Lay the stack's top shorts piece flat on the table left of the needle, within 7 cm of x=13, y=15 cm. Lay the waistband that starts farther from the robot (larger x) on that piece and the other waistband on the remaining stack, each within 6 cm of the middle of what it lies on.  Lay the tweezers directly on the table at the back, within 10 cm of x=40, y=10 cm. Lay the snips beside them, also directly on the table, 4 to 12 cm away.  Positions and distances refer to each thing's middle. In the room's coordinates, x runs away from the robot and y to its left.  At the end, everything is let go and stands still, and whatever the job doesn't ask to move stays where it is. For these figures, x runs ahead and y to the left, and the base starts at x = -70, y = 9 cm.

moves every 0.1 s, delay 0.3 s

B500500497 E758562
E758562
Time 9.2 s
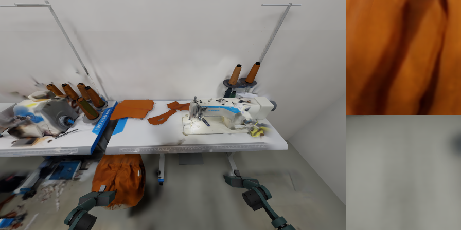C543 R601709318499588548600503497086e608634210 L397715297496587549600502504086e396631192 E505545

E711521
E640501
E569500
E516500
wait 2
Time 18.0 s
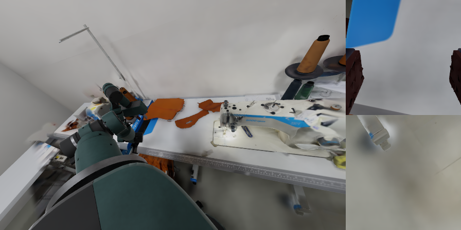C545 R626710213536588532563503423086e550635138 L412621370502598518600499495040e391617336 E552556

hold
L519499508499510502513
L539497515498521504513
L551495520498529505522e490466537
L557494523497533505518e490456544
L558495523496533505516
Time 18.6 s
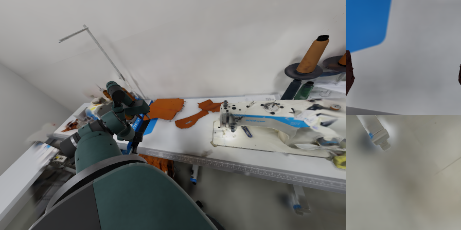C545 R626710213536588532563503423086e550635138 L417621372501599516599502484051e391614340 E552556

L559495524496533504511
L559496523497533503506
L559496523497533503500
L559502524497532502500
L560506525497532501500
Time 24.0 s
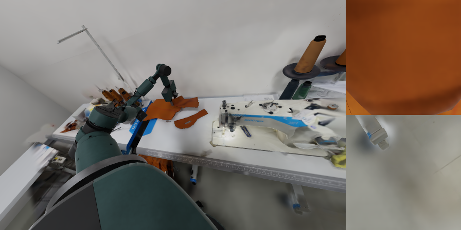C546 R625706214536588532563503422086e549631139 L458639419500600498468498405063e409588371 E552556

L438507509
L441508509500498500490
L463517506
L483525502500498501490
L494520500
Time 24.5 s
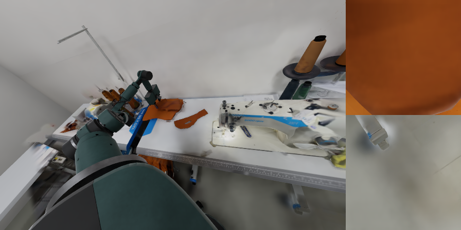C546 R625706214536588532563503422086e549631139 L424641425501600500472500404063e388587363 E552556

L498514499
L500506500500500500516
L500501500500500500516
L500500500501500500511
hold
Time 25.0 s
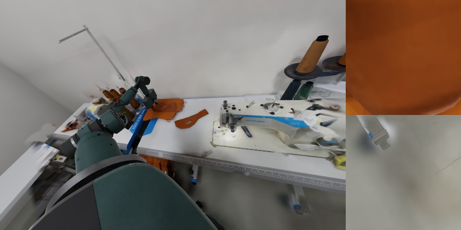C545 R626710213536588532563503423086e550635138 L413654425501600500474500403063e385594358 E552556

hold
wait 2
L507481497500499500500
L514463494500497500500
L536473485500492500500
L555489476500488500500
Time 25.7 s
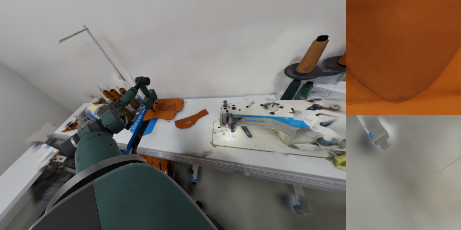C545 R626710213536588532563503423086e550635138 L414654425500600500474500403078e386594358 E552556

L562495474500489499507
L562495474500489499507
L562496474500488500500
L562497474501488500500
L562499474501488499500
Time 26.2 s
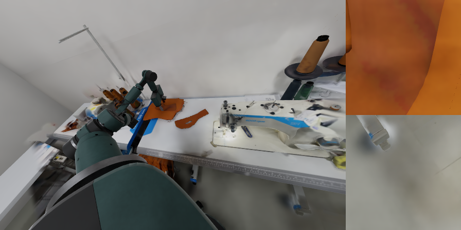C545 R626710213536588532563503423086e549635138 L438644414501600500494500400084e394596361 E552556

L562501474500488499500
L562504474500488500500
L563505474500488499500
L563508473500488499500
L562510473500488500500
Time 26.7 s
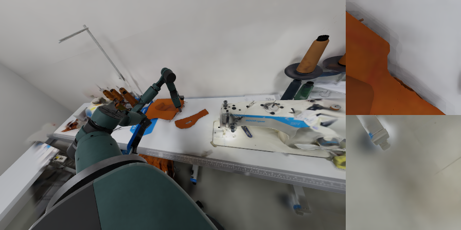C545 R626710213536588532563503422086e549635137 L471644400501600500519500402085e416603362 E552556

L544515480500491500500
L529521487500495499500
L513513494
L503503498
hold
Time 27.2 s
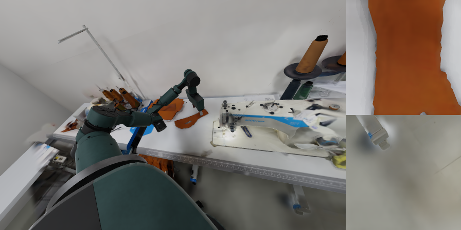C545 R626710213536588532563503422086e549635137 L501651388501600500539500408085e439607358 E552556

hold
L496508504
L493516507500499500500
L495518504
L498517501
L499512500
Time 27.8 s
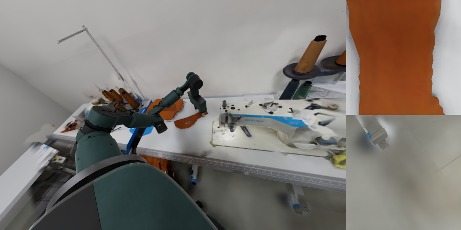C546 R625706214536588532563503422086e549631139 L502651389502600500540499408085e439605358 E552556

L500508500
L500504500500500500460
L500501500500500500460
L500500500500500500460
L500500500500500500460
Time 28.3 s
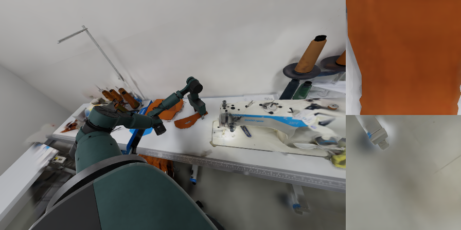C546 R625706214536588532563503422086e549631139 L500657390502600500541499409077e437606357 E552556

L500500500500500500460
L500500500500500500460
L500500500500500500460
L500494500
L500488500
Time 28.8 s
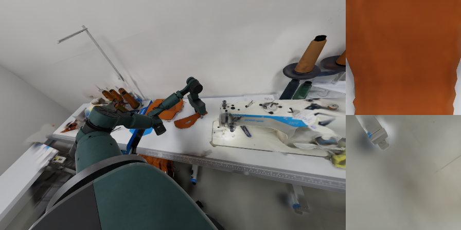C546 R625706214536588532563503422086e549631139 L500657390501600500541499409063e437606357 E552556

L500476500
L500465500
L500479500
L501495501
hold
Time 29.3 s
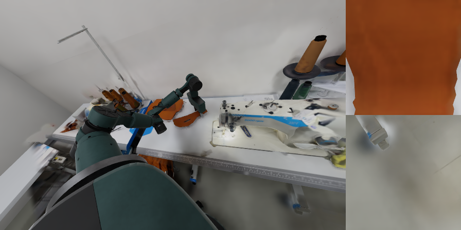C546 R625706214536588532563503422086e549631139 L500652390501600500541500409063e438605358 E552556

hold
hold
L508498499500513500490
L517496499500527500490
L522495500500532500490
L523496500500533500490
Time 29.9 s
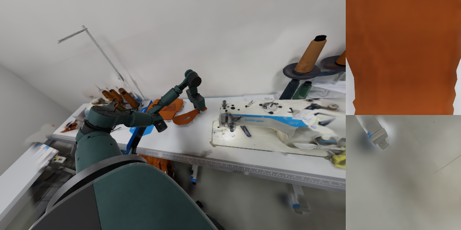C546 R625706214536588532563503422086e549631139 L501646390501600500537500407063e440602360 E552556

L523498500501533500490
L523501500501534500490
L523507500500534500490
L523511500500533500490
L515519500500521500490e514502493
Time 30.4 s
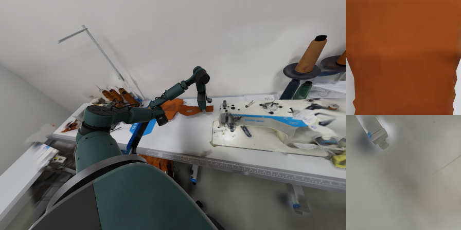C546 R625706214536588532563503422086e549631139 L512646390500600500475501403063e446595364 E552556

L508525500500509500490e508510489
L503521499500504500490
L501513499
L500506500500500500516
L500501500500500500516
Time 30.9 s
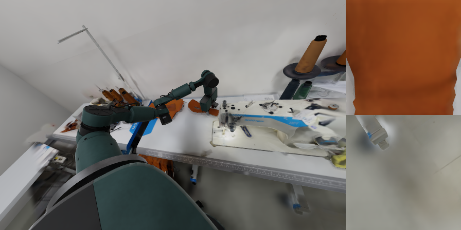C546 R625706214536588532563503422086e548631139 L520653390501600500438500422063e453593363 E552556

L500499500500500500510
hold
hold
hold
L492479500500499500494
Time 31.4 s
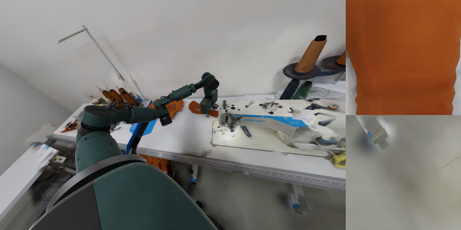C546 R625706214536588532563503422086e548631139 L521657390501600500437500422079e451594362 E552556

L485458500500498500494
L462461502500494500479
L441470502500491500481
L431480503500490501481e447514503
L430483502500490500486e447513499
L430491501499490500493
L428497502500490501500
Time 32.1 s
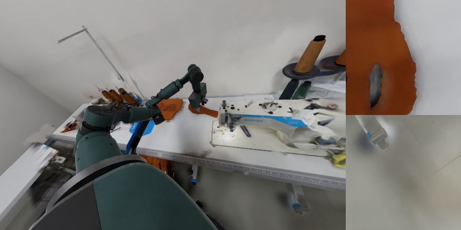C546 R625706214536588532563503422086e549631139 L502639390502600501445501416052e437595366 E552556

L428502501500490501500
L428505501500489501500
L427508501499489501500
L428510500499490501500
L446517499500492501500
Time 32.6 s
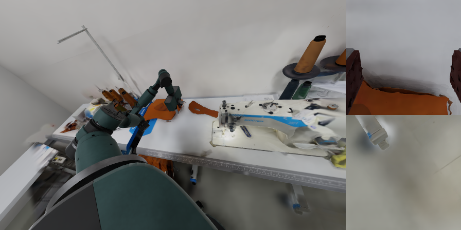C546 R625706214536588532563503422086e549631139 L464636391502600501463501407041e407600361 E552556

L465522499500495501500
L483513499
L495504499
hold
hold
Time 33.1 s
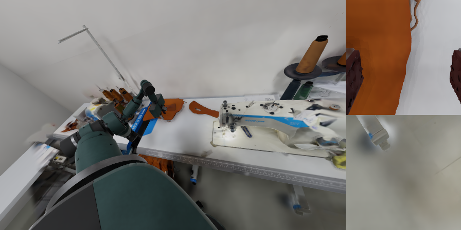C545 R626710213536588533563503423086e550635138 L436647390501600500477500403041e387609347 E552556

hold
L503509500500499499500
L504518499
L502518499
L501514499500499501500
L500510499
L500508500
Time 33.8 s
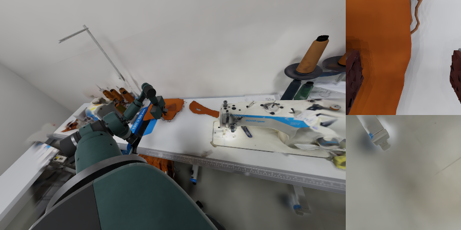C545 R626710213536588533563503423086e549635138 L437652390502600501478501402041e387611344 E552556

L500504500500500500460
L500501500500500500460
L500500500500500500475
L500500500500500500492
L500500500500500500492
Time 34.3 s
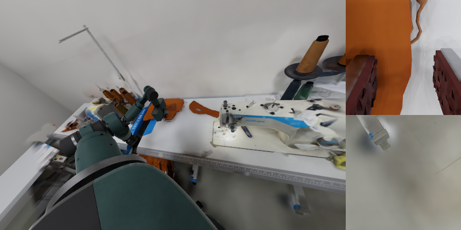C545 R626710213536588533563503423086e549635138 L437656390501600501479501402025e387612343 E552556

L500500500500500500492
L500496500
L500492500
L500488500
L500485500
L501491501
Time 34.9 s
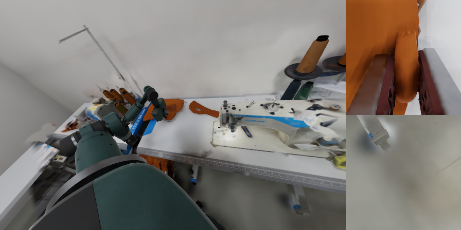C545 R626710213536588533563503423086e549635138 L437656389501600500479501402009e387612343 E552556

L501498501
hold
hold
hold
L499501483
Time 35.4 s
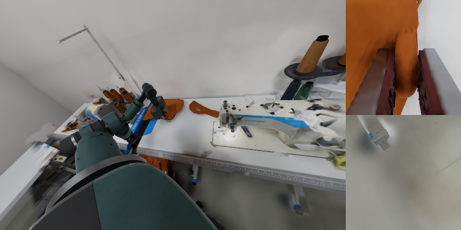C545 R626710213536588533563503423086e549635138 L437651390501600501479501402009e387611344 E552556

L498501467
L499503456
L501503451
L505503450
L509504450
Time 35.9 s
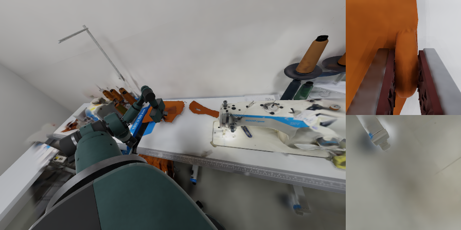C545 R626710213536588533563503423086e549635138 L437651380501600501479501402009e386614340 E552556

L514504452
L518503454
L524503457
L529503459
L534502464
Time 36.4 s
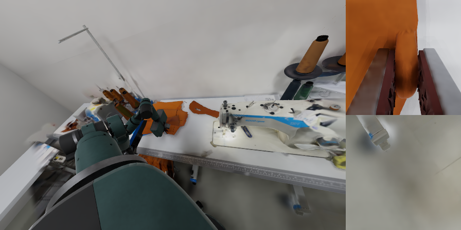C545 R626710213536588533563503423086e549635138 L442653354501600501479501402009e386621329 E552556

L538502467e540514505
L541502472e544513503
L541503476500502499492
L539504480
L536504483
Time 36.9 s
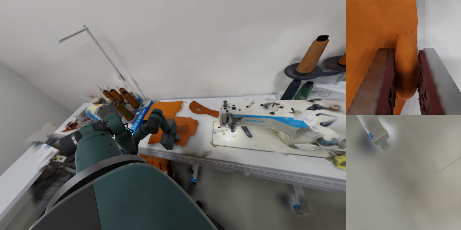C545 R626710213536588533563503423086e549635138 L457654334500600500479500402009e400628329 E552556

L521508491
L508511497
L502507499500500500514
L500501500500500500514
L499500500500500500506
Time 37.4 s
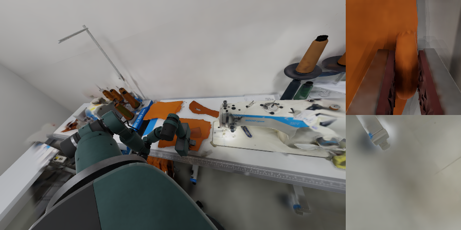C545 R626710213536588533563503422086e549635138 L476658324502600500478500402009e418632327 E552556

hold
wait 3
L504481505500501500508
L508463511500502500508
L523471530500506500535
L535484547500510500533
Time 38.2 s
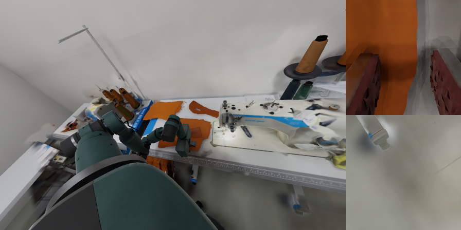C545 R626710213536588533563503423086e549635138 L476658325501600500478500403025e419631328 E552556

L538488553500510499537e520471544
L538490553500509499521e517469542
L537494553501509499509
L538496553501510499500
L538499553500510500500
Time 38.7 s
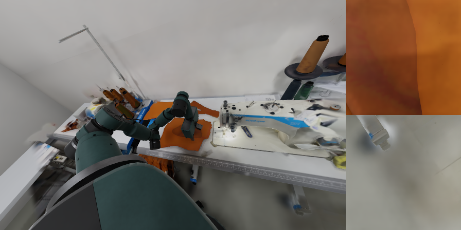C545 R626710213536588533563503422086e549635138 L491647345501600499463499407080e434622343 E552556

L538501553500509500500
L537503552501509500500
L537505552501510499500
L528511537500507499500
L518517522500503500500
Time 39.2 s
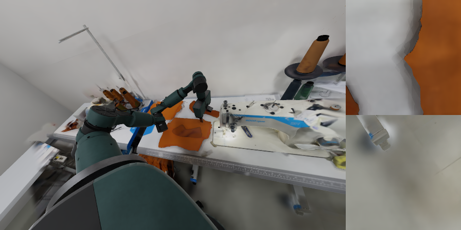C545 R626710213536588532563503422086e549635138 L510647374500600500445500416085e445606358 E552556

L508511510
L502501502
Le501504497
hold
hold
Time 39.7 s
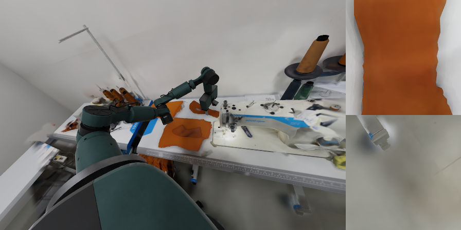C545 R626710213536588532563503422086e549635138 L521653388500600499437500422085e454597361 E552556

hold
hold
L501509500
L502518500
L502518500
L501515500
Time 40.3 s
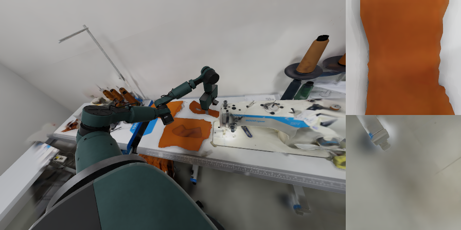C545 R626710213536588532563503422086e549635138 L521653388501600500438500422085e455597360 E552556

L500511500
L500508500
L500504500500499500460e502506494
L500501500500499500460e502505495
L500500499500500500460
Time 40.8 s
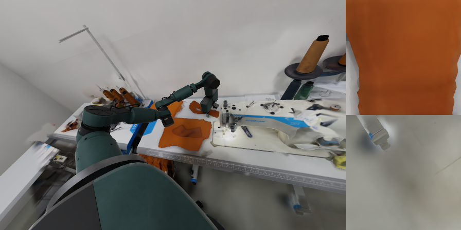C545 R626710213536588532563503422086e549635138 L521661389501600500438500422085e455599359 E552556

L500500500500500500460
L500500500500500500460
L501500500500500500460
L500500500500500500460
L500494500
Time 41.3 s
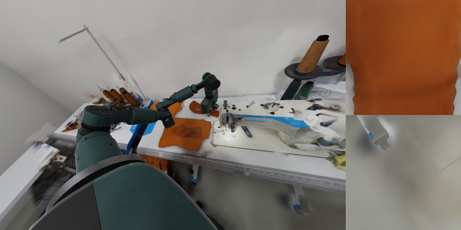C545 R626710213536588532563503422086e549635138 L522662389501600500438501421064e455600357 E552556

L500488500
L500476500
L501465500
L501478501
L501495500
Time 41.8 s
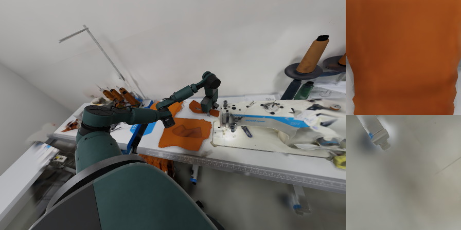C545 R626710213536588532563503422086e549635138 L521658388501600500438500422064e456600358 E552556

hold
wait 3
L481496507500496500490
L462493514500492500490
L448493519500490500490
L441492521500489500490
